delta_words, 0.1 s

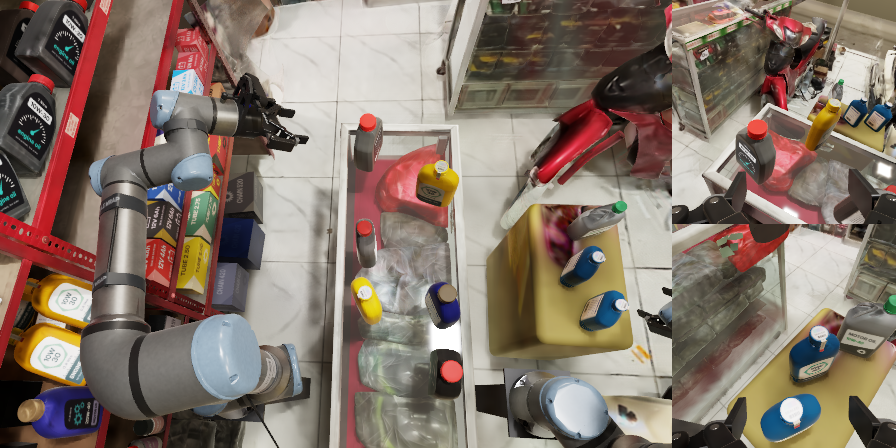R 684 1193 205, -39 77 51, 80 1 60, 88. L -167 871 565, 75 62 22, 39 -15 -91, 88. Camera 1246, -9 93 35, 100 10 0

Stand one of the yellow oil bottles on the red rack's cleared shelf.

R right 0 close 1 L right 123 down 44 away 16 tipaway 5 cw 17 tipright 10
